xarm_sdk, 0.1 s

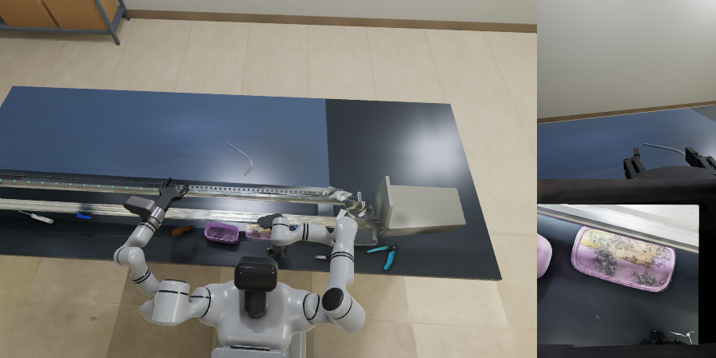R 242 -61 9, 0 0 -100, 25 -97 0, 2. L 427 337 269, 93 -23 -27, -24 -97 2, 66. Camera -95 -34 1325, 47 2 -88, 5 -100 0
right.set_servo_cartesian([242.0, -61.3, 8.9, -179.9, -0.1, 14.7])
right.set_gripper_position(28)
left.set_servo_cartesian([427.0, 337.5, 268.8, 176.6, -74.2, -10.5])
left.set_gripper_position(850)

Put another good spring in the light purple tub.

right.set_servo_cartesian([241.7, -61.3, 28.0, -179.9, -0.2, 15.2])
right.set_gripper_position(0)
